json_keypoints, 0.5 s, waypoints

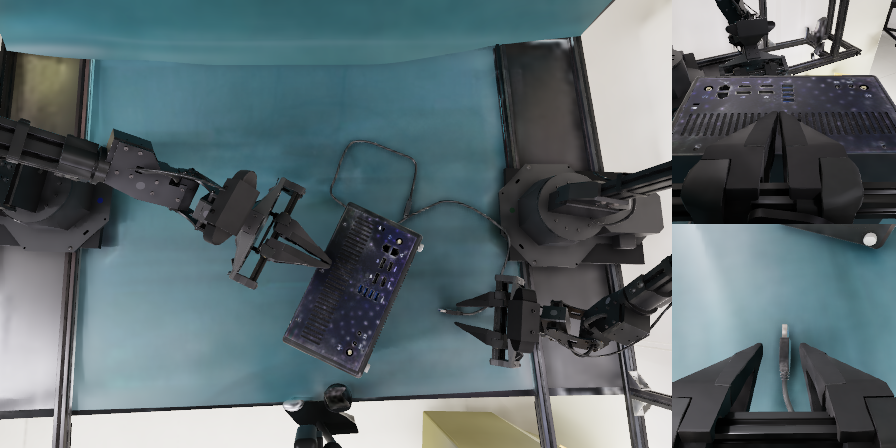R -198 -284 41, 8 76 -64, 99 -11 -1, 27. L -125 -23 237, -41 -90 -14, -91 41 0, 0. Camera -179 -17 815, 18 -4 -98, 2 -100 4
{"right": {"points": [-207.0, -375.1, 118.5, -220.9, -281.3, 41.3, -174.4, -286.4, 41.0]}, "left": {"points": [-75.8, 84.8, 253.2, -134.2, -19.3, 236.8, -116.0, -27.6, 236.8]}}

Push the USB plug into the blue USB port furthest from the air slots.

{"right": {"points": [-205.8, -367.3, 103.4, -219.1, -273.5, 26.3, -173.8, -278.3, 26.1]}, "left": {"points": [-74.7, 84.4, 252.3, -134.0, -19.2, 236.9, -115.9, -27.7, 236.9]}}
